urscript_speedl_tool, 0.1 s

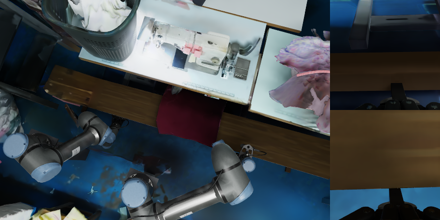R 501 1743 50, 13 97 22, 95 -6 -30, 0. L -329 2015 409, 23 57 79, 96 0 -28, 0. Camera 2155, 0 98 20, 100 0 0

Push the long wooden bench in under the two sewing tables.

speedl(in_tool([0.032, 0.006, 0.005, 0.00, 0.00, 0.00]), a=5) # right
rq_move(255) # right
speedl(in_tool([0.015, 0.001, 0.013, 0.00, 0.00, 0.00]), a=5) # left
rq_move(255) # left
